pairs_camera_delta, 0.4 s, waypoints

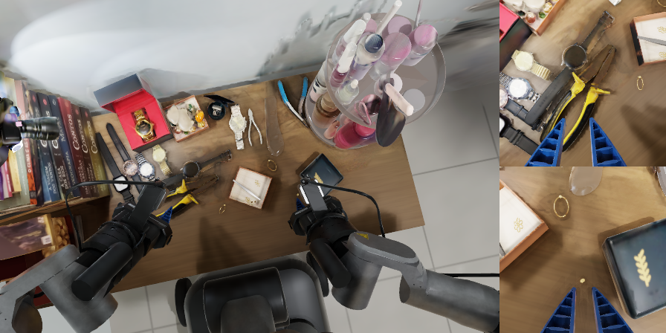R 134 84 827, -22 -34 91, 90 -44 5, 17. L -194 93 743, 23 -34 91, 88 47 -5, 25. Camera 862, 0 -12 -99

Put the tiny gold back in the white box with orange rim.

R: position x=-6 y=-6 z=+17 rotation rx=+0.2 ry=-0.4 rz=+0.0 grip=-1 | L: position x=-1 y=+0 z=+0 grip=-1
